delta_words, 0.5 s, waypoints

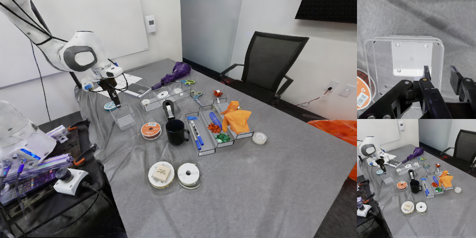R -349 440 601, 6 99 -9, -54 11 84, 32. Camera 536, -4 67 74, 100 6 0

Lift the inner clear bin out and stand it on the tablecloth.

R up 1 away 1 tipaway 0 close 1
